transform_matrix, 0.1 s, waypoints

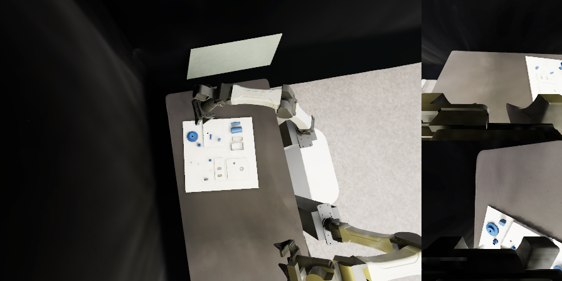R 537 -373 113, 53 7 -84, -83 -12 -54, 41. L 332 244 223, 74 -2 -67, -1 -100 2, 73. Camera 520 -124 1058, -2 -16 -99, -98 20 -1
right matrix: 0.139 -0.834 0.535 0.537 -0.990 -0.117 0.074 -0.373 0.001 -0.540 -0.842 0.113; gripper: 0.041
left matrix: 0.671 -0.008 0.741 0.332 0.010 -1.000 -0.021 0.244 0.741 0.021 -0.671 0.223; gripper: 0.073

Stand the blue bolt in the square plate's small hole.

right matrix: -0.007 -0.912 0.411 0.521 -0.978 0.092 0.189 -0.338 -0.210 -0.401 -0.892 0.105
left matrix: 0.672 -0.008 0.740 0.332 0.010 -1.000 -0.021 0.244 0.740 0.022 -0.672 0.223
